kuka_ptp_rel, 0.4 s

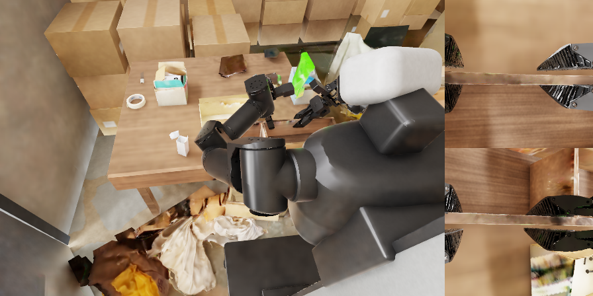R joints -41 -33 41 -90 3 32 74, 498 -80 891, 2 61 -79, 100 -2 2, 10. L joints -50 21 -53 -90 -24 51 -83, 500 27 888, 1 -38 -93, -100 1 -2, 10. Camera -224 331 1687, 61 -6 -79, -10 -99 0

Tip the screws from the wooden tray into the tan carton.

R: PTP_REL {A1 0.16, A2 1.44, A3 0.63, A4 4.67, A5 0.59, A6 -3.90, A7 -0.98}
R: GRIP(0.0)
L: PTP_REL {A1 0.99, A2 -1.00, A3 0.32, A4 3.68, A5 0.69, A6 -3.14, A7 2.46}
L: GRIP(0.0)
